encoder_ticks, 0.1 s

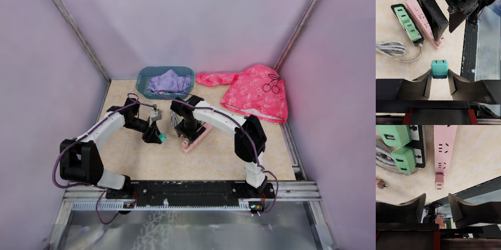R joints 49 115 100 -73 0 91, 234 16 109, 0 4 -100, -68 -74 -3, 65. L joints -9 87 60 -56 55 57, 233 142 125, -7 -82 -57, -92 -16 35, 41. Camera -107 -21 856, 49 3 -87, 0 -100 -3
2606,3355,3188,1217,2049,3087,65,1944,3033,2730,1409,2674,2697,41

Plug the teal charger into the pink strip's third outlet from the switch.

2573,3321,3194,1224,1981,2997,66,1907,3081,2726,1555,2780,2603,27
